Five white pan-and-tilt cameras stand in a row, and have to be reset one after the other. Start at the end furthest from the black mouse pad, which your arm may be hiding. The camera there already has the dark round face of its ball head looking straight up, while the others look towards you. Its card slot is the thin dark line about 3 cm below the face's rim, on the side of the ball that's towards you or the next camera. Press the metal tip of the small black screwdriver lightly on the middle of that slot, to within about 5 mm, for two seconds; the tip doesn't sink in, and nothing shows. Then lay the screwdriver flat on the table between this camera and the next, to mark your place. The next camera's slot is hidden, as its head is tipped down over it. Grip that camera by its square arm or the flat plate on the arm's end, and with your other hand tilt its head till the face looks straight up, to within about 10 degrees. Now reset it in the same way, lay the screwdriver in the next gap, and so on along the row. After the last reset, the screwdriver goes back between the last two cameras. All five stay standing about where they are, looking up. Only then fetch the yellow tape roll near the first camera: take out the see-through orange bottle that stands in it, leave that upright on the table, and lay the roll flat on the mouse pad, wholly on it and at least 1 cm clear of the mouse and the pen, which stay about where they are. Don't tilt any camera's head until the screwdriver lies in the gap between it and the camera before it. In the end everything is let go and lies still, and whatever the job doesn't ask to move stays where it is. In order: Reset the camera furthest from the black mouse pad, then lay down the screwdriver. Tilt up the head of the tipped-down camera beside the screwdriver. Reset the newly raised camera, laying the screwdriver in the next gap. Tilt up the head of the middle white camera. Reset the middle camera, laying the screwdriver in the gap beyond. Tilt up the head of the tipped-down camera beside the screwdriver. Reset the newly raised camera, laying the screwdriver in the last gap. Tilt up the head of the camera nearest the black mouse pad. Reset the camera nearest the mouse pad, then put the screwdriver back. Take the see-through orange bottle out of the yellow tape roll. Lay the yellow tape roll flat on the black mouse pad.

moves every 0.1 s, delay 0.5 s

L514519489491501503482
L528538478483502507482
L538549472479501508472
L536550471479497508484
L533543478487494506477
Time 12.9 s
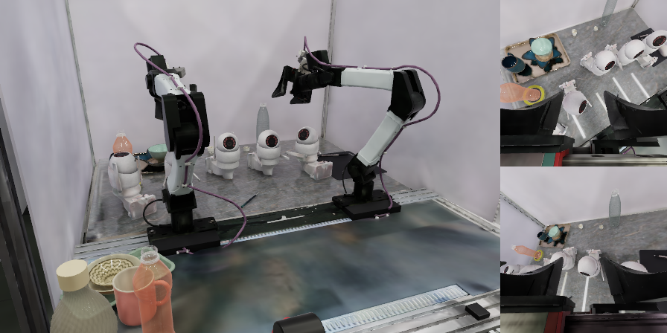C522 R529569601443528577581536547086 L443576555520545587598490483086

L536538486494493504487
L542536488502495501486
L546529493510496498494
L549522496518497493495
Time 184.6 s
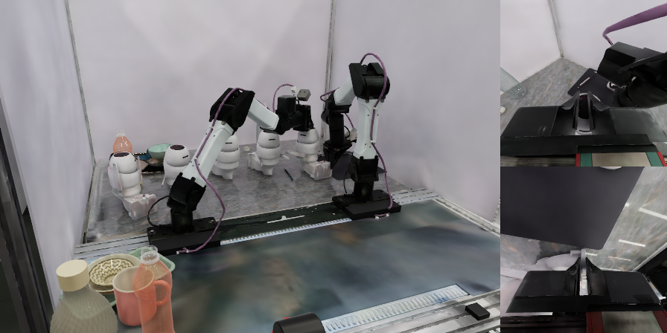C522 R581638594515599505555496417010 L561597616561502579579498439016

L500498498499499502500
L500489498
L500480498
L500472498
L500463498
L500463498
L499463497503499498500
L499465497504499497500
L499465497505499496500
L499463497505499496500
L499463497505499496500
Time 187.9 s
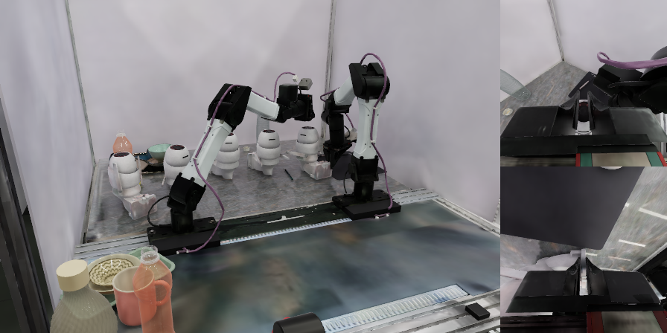C522 R581638594515599505555496417010 L561587615561504579579498439016

L480511452476477501500
L484500443476475499500
L488503440479475499506
L486524442479475501506
L479548447480475505509
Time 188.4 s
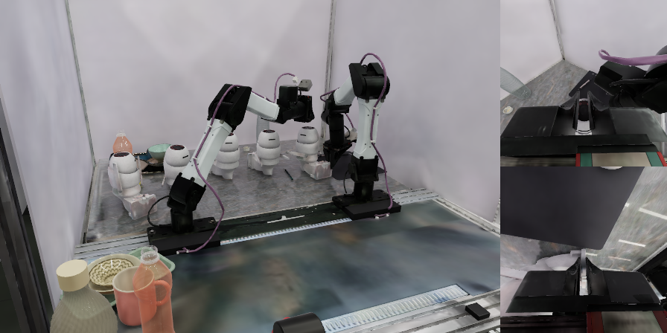C522 R581638594515599505555496417010 L558595612554514583584495446016

L475561450481476508505
L466563456485474510507
L461560461489472510500
L456552478495469510500
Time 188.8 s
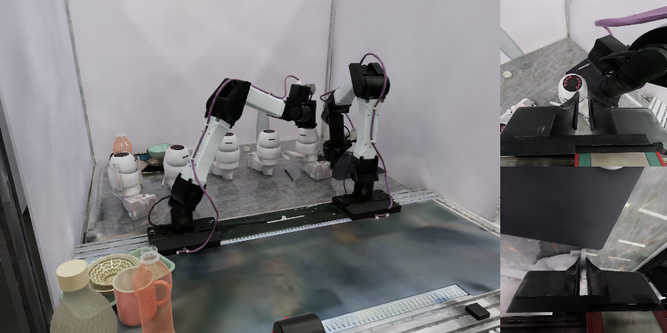C522 R581638594515599505556496417010 L560598594538529588592487464022

L453549493500467510500
L457546513503470509500
L462541526506474507500
L471532527505481505500
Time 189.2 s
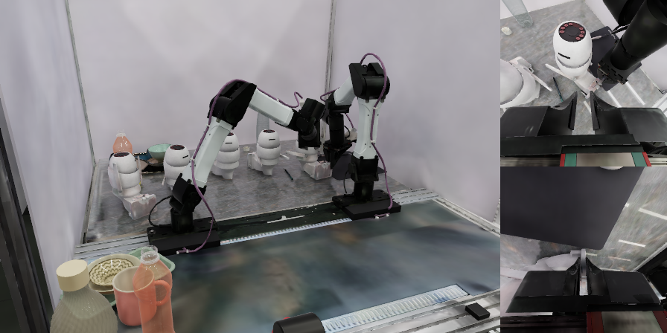C522 R581638594515599505556496417010 L555616580517544588598492485029

L477521529505486502500
L486507526505491499500
L492501523505494497500
L495499520505495498500
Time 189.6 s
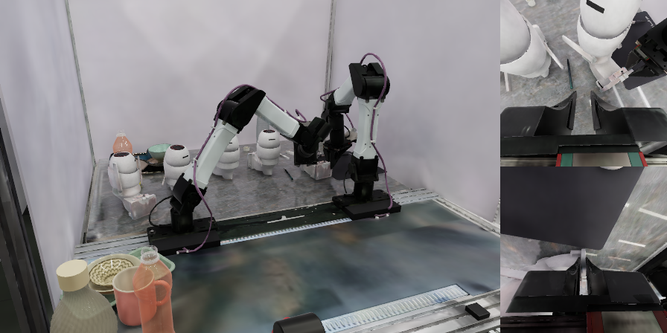C522 R581638594515599505556496417010 L546634581493545589600502507029

L495501518504496499500
L494503516502496501500
L494502515502496501500
L493501511501497502500
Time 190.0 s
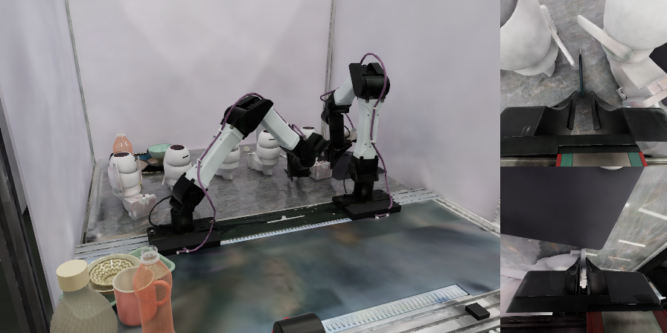C522 R581638594515599505556496417010 L541641587486543589599502514029

L493501508500497503500
L492501505499498503500
L493501504499498503500
L493501504499498503500
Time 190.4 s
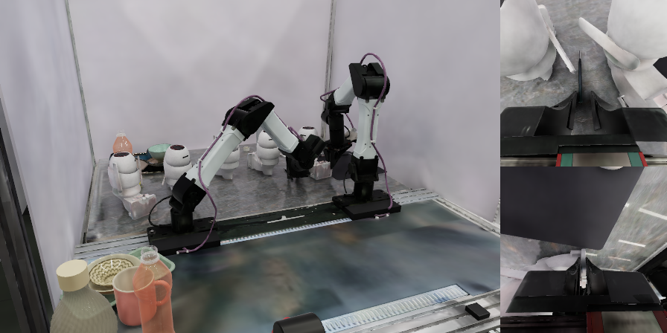C522 R581638594515599505556496417010 L541643590486541590599499516029

L492502504499498503500
L493502504499498503500
L493502502499498503500
L495502500499499503500
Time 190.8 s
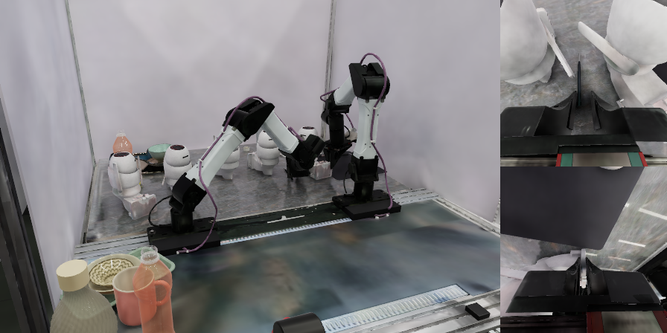C522 R581638594515599505556496417010 L541643591485541590599499516029

L497502498
L498501498
L498501498
L498501498
L499501498
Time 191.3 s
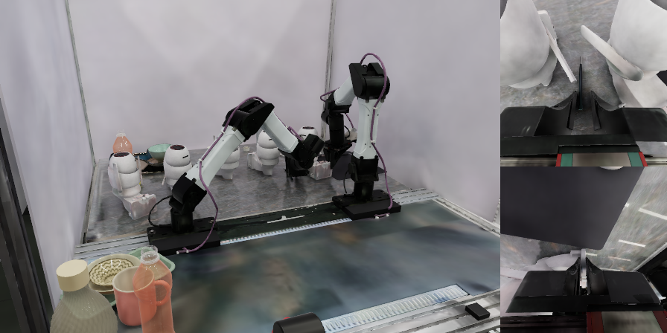C522 R581638594515599505556496417010 L540643592484541590598500518029

L499501498
L500501498
L500501498
L500502498
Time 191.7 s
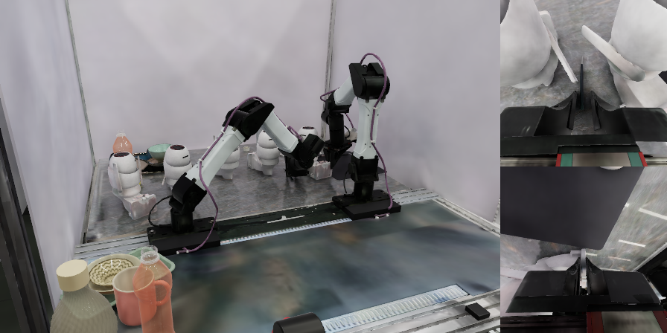C522 R581638594515599505556496417010 L540643592483541590598501518029

L500502498
L500501499
L500502498
L500501499
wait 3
L500502499499500500488
L500502499499500500488
L500502499499500500473
L500502499499500500481
L500502499499500500490
L501502499500500499494
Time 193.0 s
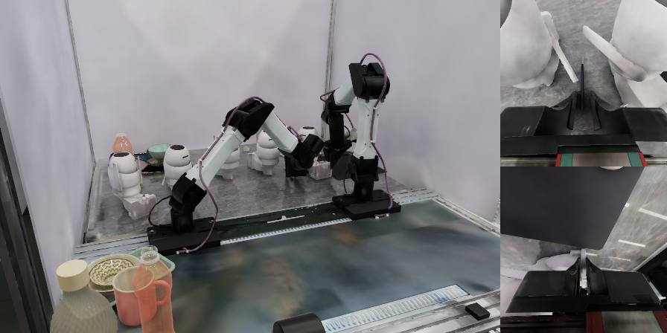C522 R581638594515599505556496417010 L539643592483541590598502518023

L501502499500500499494
L501502499499500500494
L500498497
L501495494
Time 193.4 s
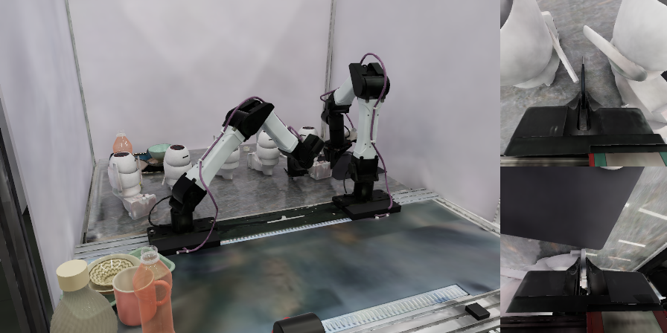C522 R581638594515599505556496417010 L539643592482541590598502519007

L502492491
L501488489
L507480471498503501494
L514473454495506502494
L521466442494511503494
L528459439494513501493
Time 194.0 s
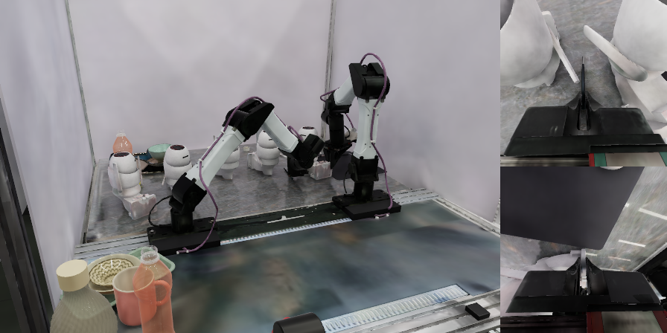C522 R581638594515599505556496417010 L539643592482541590598502519007

L527451442495515499494
L524446447495515497494
L519440447492518498494
L518436444490522499494
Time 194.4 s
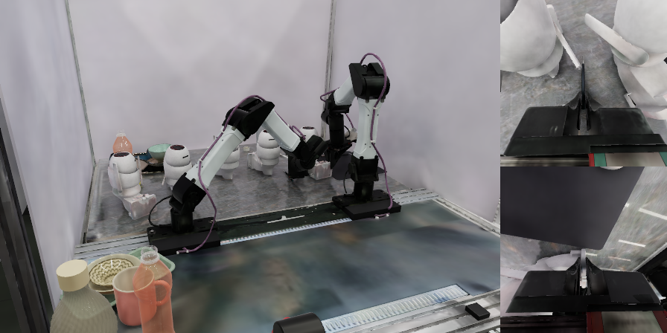C522 R581638594515599505556496417010 L540642582482545587598511514007

L507430472492522495494
L497425502495521490494
L487431533499518486494
L481438554502515484494
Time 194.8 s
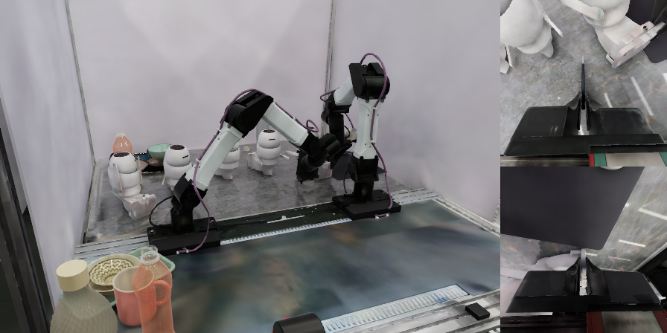C522 R581638594515599505556496417010 L548632561495554584598518494007

L488448555506515483494
L498453546508517483494
L508455533510518484494
L513452528512516484494
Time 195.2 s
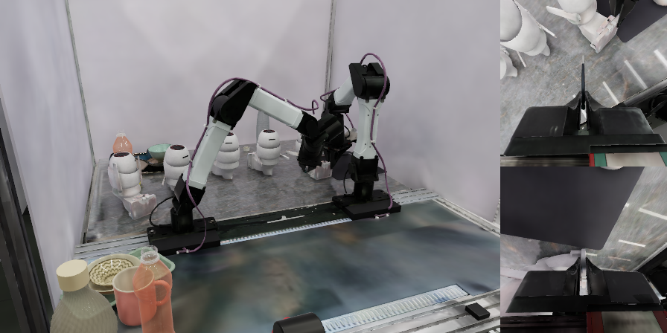C522 R581638594515599505556496417010 L544616559511562578596515475007

L517453524513513484494
L515456525513508485494
L514459520512505487494
L513461515511503488494
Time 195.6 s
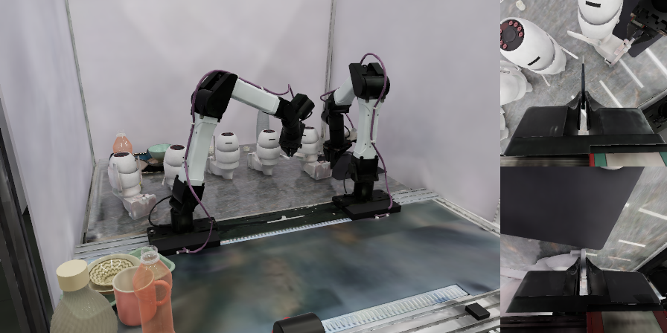C522 R581638594515599505556496417010 L536612572521563574593509465007

L513463512510503488494
L512463512510502488494
L512463512510502488494
L512463513510501488494
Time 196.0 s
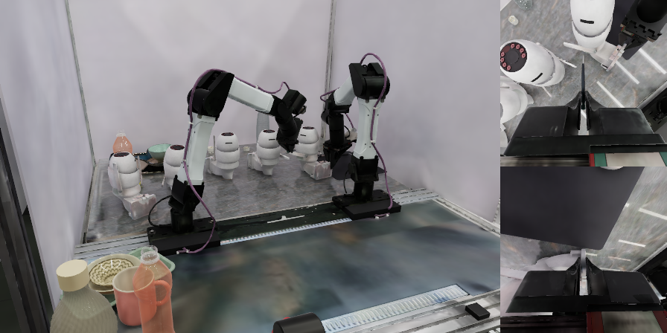C522 R581638594515599505555496417010 L537610575528561574591507459007

L511464512510501488494
L509467511509500489494
L508473508507500491494
L506485506505500494494
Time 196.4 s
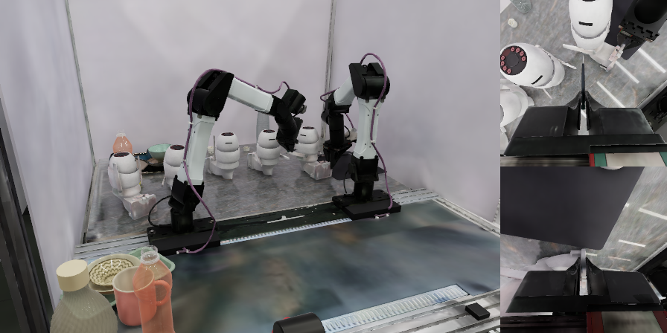C522 R581638594515599505555496417010 L538610575530560574590507458007

L504496503
L502503502
L500506500
L499507499
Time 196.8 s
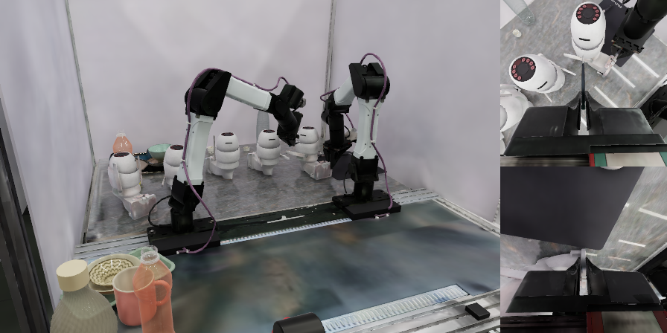C522 R581638594515599505555496417010 L539602577535553577591502458007

L499507499
L499508499
L499508499
L499507499
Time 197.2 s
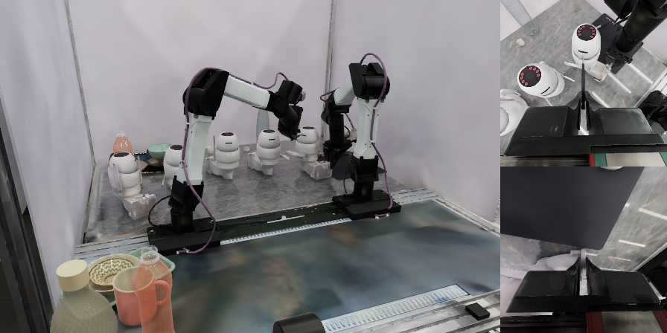C522 R581638594515599505555496417010 L541599579537549579591500458007

L499507499
L499506499
L500506499
L500506499
L500505499
L500504499
L500503499
L500502499
hold
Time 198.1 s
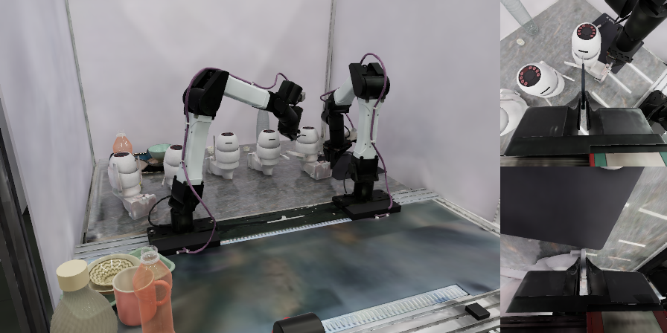C522 R581638594515599505555496417010 L540600578537549579591500458007

hold
L500502501
L501503503
L502503504
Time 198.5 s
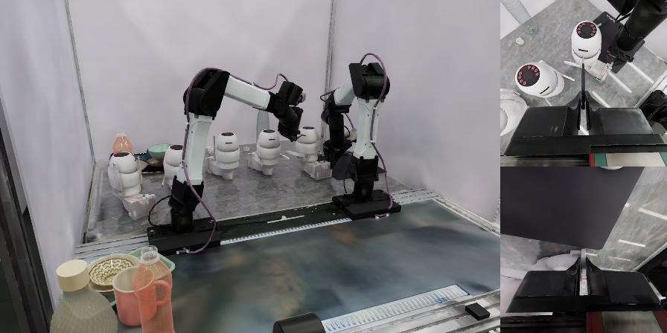C522 R581638594515599505555496417010 L540601578536550579591501458007

L502502506
L503499508
L503496509
L503492508
L503488507
L504485507503500498494
L504484506503500497494
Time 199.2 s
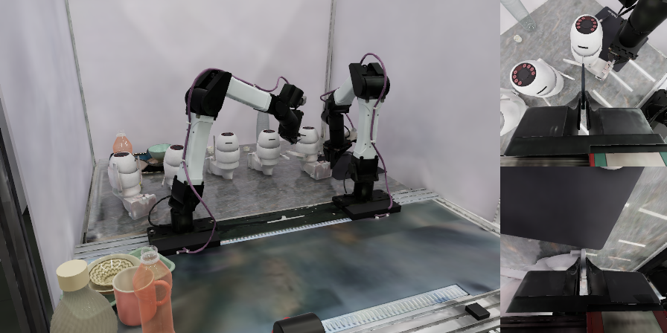C522 R581638594515599505555496417010 L541605579535552578591502458007

L504484506503500497494
L503486506502500497494
L502489504
L501493502
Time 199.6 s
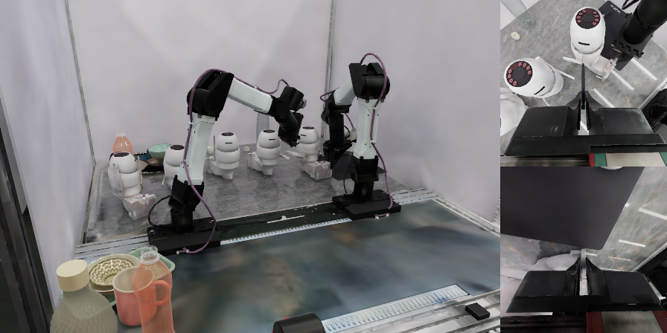C522 R581638594515599505555496417010 L541606579535553577591502458007

hold
hold
hold
L501499500
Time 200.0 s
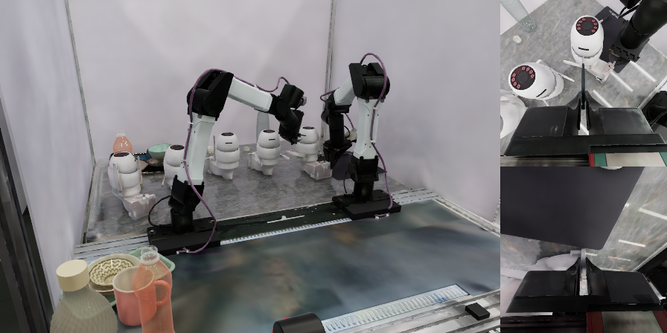C522 R581638594515599505555496417010 L541603581536551578591501458007

L501498500
L502498501
L502500502
L502502502
L501504501
L501505501
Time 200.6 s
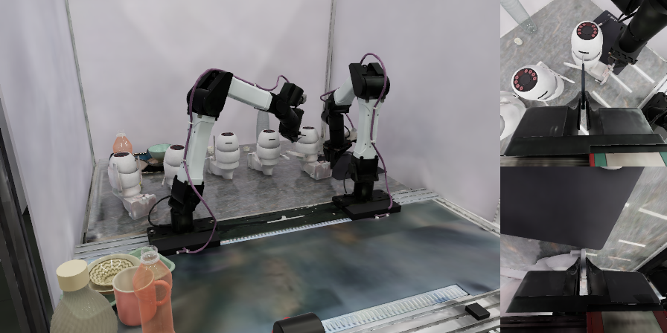C522 R581638594515599505555496417010 L542602581536551578591501458007

L500505500
L500504500
L500504500
L500503500
